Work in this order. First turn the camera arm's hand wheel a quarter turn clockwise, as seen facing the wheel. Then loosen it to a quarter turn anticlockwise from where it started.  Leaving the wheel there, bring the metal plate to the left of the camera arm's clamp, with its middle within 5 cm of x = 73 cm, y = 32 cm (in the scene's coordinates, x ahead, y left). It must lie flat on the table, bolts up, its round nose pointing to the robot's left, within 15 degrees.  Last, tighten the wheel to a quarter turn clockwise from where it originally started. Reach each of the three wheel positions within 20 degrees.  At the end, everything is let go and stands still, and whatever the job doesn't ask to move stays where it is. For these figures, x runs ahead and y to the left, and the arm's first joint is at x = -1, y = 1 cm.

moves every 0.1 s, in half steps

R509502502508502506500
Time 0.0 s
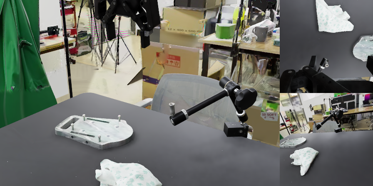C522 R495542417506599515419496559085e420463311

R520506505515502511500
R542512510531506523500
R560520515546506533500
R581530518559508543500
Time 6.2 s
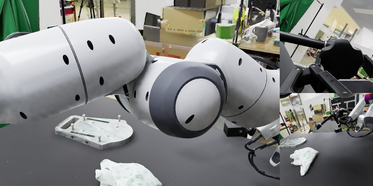C522 R576589464457479588581447527070e510546363

R491496504458478583490
R493496504467484564490
R493496504480490540490
R493494504489494521490
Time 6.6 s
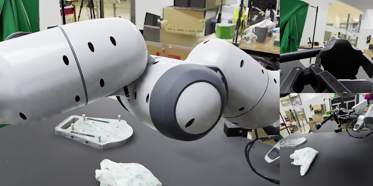C522 R576589464456479587590486542070e510546363

R493494504501500496490
R493494504510504477490
R493494504527512443490
R493494504540520417490
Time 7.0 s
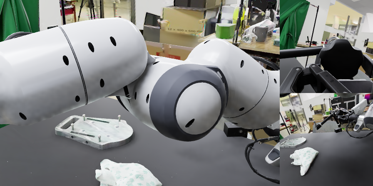C522 R576589464456479587588472537070e510546363

R493496504550524398490
R493496504556526388490
R493496504556528384490
R491498504558528381490
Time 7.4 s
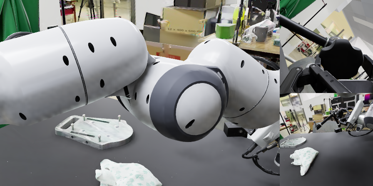C522 R576588464457478587562423512070e510546362

R491498504558528381490
R491500504558528381490
R491500504558528381490
R491502504558528381490
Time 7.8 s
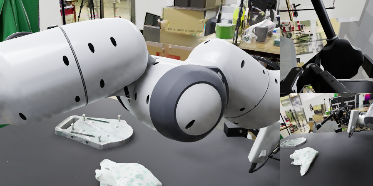C522 R576588463457478587509402480070e510546362

R493502506559530379490
R493504506559530379490
R493504506559530379490
R494504508559530379490
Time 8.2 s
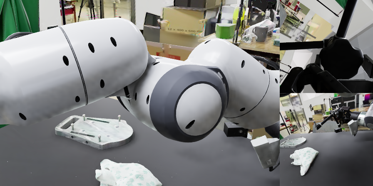C522 R575588463456477587451425456070e510546362

R496504507559530379490
R496506507559530379490
R498506509556530388490
R498504509551528396490
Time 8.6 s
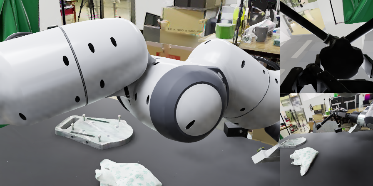C522 R575588463456477587416478451070e510546362

R498504509540522417490
R501504510530518434490
R501504510517512456490
R501504510511508472490
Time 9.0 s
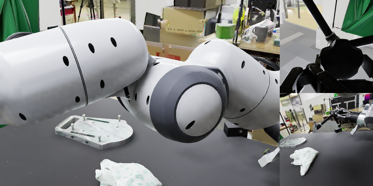C522 R575588463455477586411508456070e510546362

R501504510506506482515
R503504510503506487515
R503504510501504489515
R500502506502502491510
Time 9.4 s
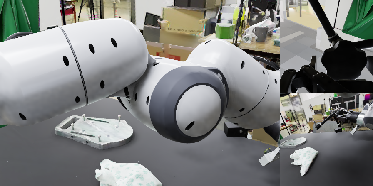C522 R575588464457477587410514459085e510546362

R496502499500500494500
R495504495
R495506495
R497504495
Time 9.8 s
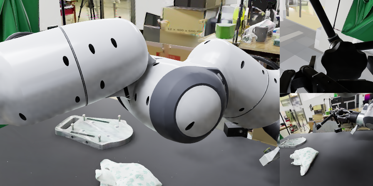C522 R575588465456478587410516459085e510546362

R499500496
R499498496
hold
hold
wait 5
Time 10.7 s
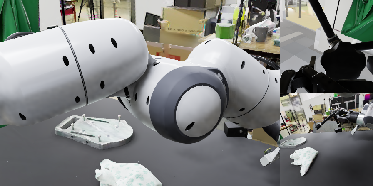C522 R575589464456478587410516459085e510546362

hold
hold
hold
hold
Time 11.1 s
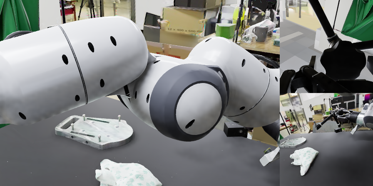C522 R575588464456478587410516459085e510545362

hold
hold
hold
R506504484499504498500
R513506470499506498500
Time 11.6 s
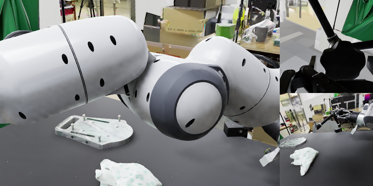C522 R575588464456478587410516459085e510545362

R517502446493510496500
R519498429488514493500
R508480419476512488500
R497464416467508484500
